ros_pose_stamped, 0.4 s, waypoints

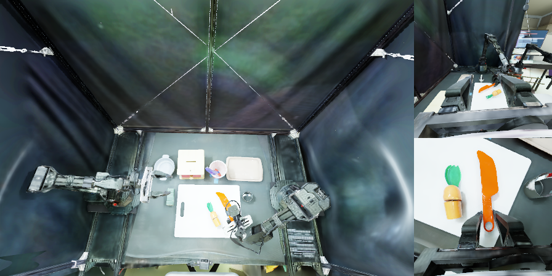R -108 -143 29, 44 20 -88, 42 -91 1, 22. L 8 162 310, 2 -100 9, -99 -1 10, 62. Camera -165 9 1134, 44 -1 -90, 2 -100 2
right_pose: {position: {x: -0.1083, y: -0.1430, z: 0.0292}, orientation: {x: -0.945, y: -0.210, z: -0.243, w: 0.051}}
right_gripper: {position: 0.0222}
left_pose: {position: {x: 0.0078, y: 0.1619, z: 0.3100}, orientation: {x: 0.505, y: -0.447, z: 0.498, w: 0.545}}
left_gripper: {position: 0.0616}

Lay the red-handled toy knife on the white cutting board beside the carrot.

right_pose: {position: {x: -0.1073, y: -0.1445, z: 0.0268}, orientation: {x: -0.944, y: -0.212, z: -0.247, w: 0.049}}
right_gripper: {position: 0.0113}
left_pose: {position: {x: 0.0078, y: 0.1619, z: 0.3101}, orientation: {x: 0.505, y: -0.447, z: 0.499, w: 0.545}}
